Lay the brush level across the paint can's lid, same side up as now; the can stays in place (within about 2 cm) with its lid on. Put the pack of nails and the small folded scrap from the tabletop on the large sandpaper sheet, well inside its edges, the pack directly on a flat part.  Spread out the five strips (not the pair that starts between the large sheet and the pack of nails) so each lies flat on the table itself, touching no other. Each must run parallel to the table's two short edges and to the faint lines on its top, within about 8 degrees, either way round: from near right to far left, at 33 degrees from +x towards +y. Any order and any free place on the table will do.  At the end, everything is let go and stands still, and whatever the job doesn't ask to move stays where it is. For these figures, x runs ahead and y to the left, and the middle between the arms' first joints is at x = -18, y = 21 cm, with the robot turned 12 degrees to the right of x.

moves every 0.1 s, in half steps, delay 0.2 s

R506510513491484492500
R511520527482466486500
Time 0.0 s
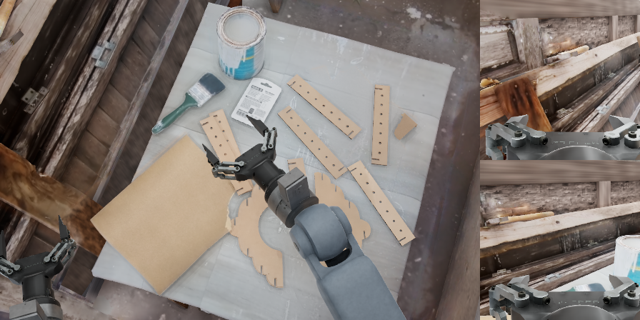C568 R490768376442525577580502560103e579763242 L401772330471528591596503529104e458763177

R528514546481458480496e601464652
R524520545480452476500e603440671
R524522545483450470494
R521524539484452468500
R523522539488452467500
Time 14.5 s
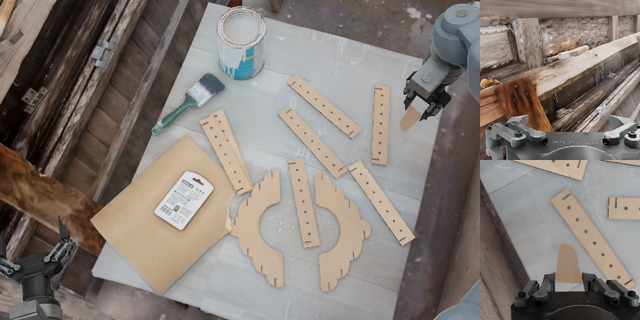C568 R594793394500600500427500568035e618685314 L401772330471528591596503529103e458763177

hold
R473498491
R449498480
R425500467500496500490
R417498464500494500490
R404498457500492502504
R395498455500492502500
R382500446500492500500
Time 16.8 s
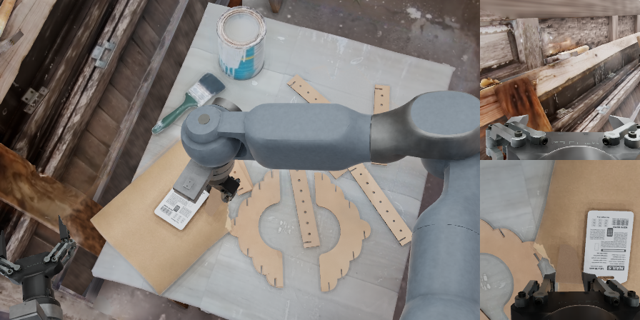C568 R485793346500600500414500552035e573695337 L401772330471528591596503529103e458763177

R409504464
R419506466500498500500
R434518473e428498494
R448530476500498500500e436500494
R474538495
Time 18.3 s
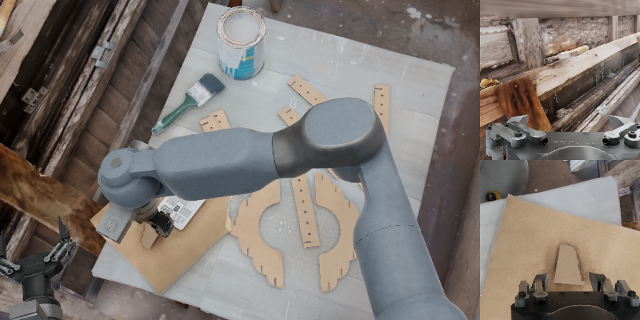C568 R455802333500600500412500548055e541699337 L401772330471528591596503529103e458763177

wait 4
R500482500
R500464500
R498442512502502500500
R500432522504502501500
R509448561508506500505
R519468593512510500505e513454509
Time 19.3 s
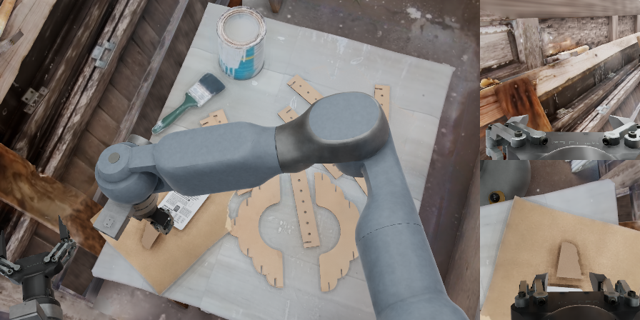C568 R456795334501600500412500548055e542695338 L401772330471528591596503529103e458763177

R528488619516512499508e511462506
R530496630519512496506
R530502628519514496506
R530500628521516496500
R530500628519516496500
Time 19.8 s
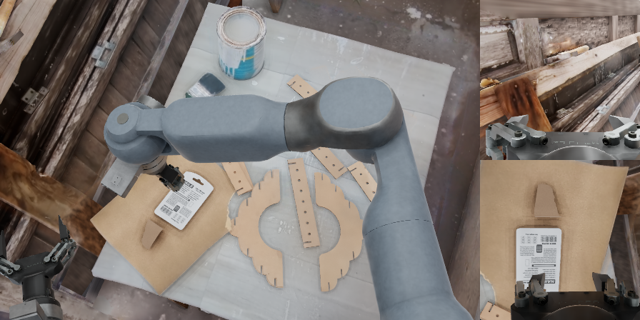C568 R461790359503599512416495554064e544687339 L401772330471528591596503529103e458763177

R528500628520514494500
R527500623518512493500
R526502615515512495500
R525502601513510496500
R524502584511508496500
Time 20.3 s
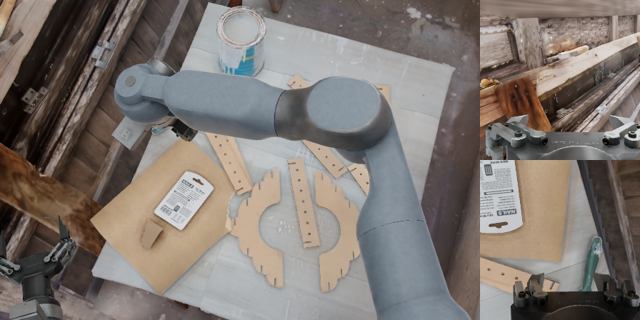C568 R468790390509596528422490562066e540687339 L401772330471528591596503529103e458763177

R518502565507506497500
R514502552504504499500
R508500530
R504500511
hold
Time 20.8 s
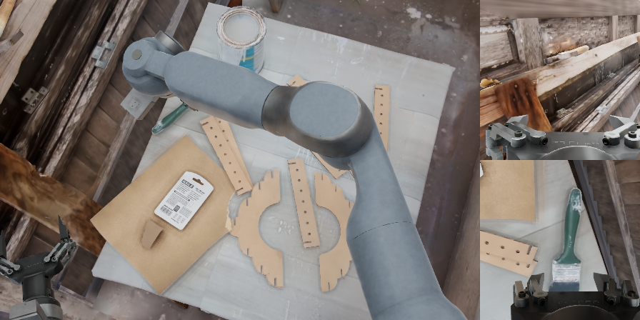C568 R473791407513593534425487565066e535690337 L401772330471528591596503529103e458763177

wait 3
R503514507
R506528511
R511538514
R513540517
R511536514
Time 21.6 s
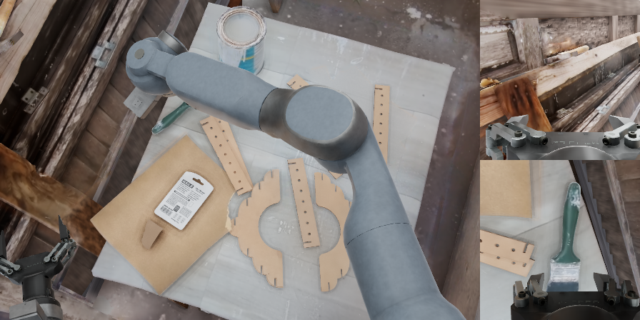C568 R473795409513593534425487565066e534692337 L401772330471528591596503529103e458763177

R512532512
R508526512
R506522511
R505516507
R503510505
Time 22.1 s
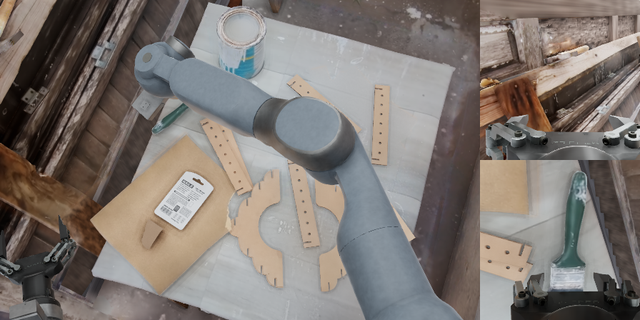C568 R475802412513593534425487565066e531698335 L401772330471528591596503529103e458763177

R503504505500500500473
R502502502500498500473
R500502500500500500480
R502502498500500500490
R502502498500500500491
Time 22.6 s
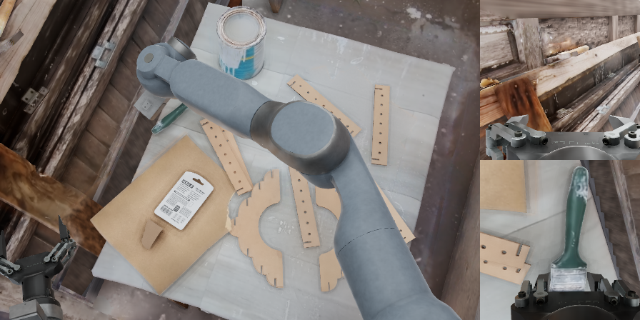C568 R475805413513593534425487565049e530699334 L401772330471528591596503529103e458763177

R502502498500500500491
R502492498
R502482498
R500466502e513492507
R495454503e517486507
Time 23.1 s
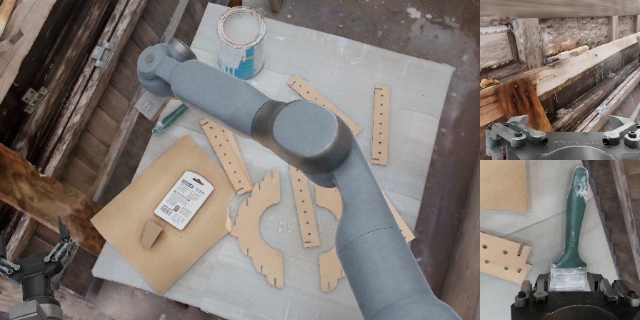C568 R476804413513593534425487565049e531699335 L401772330471528591596503529103e458763177

R494446501
R494440501
R495458505
R493484503
R498498500
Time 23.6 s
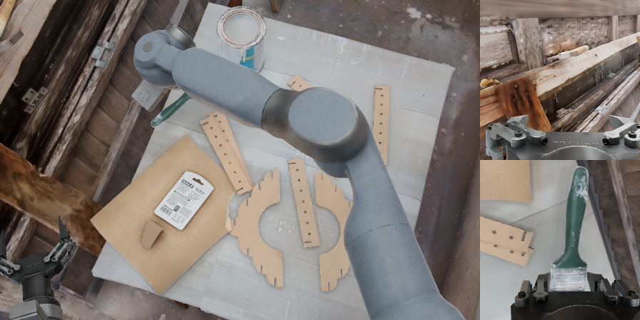C568 R476794413513593534425487565049e535694337 L401772330471528591596503529103e458763177

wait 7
R500472500500498500490
R500448500
R495422505502494500490
R494416501500490500490
R501406506500486500490
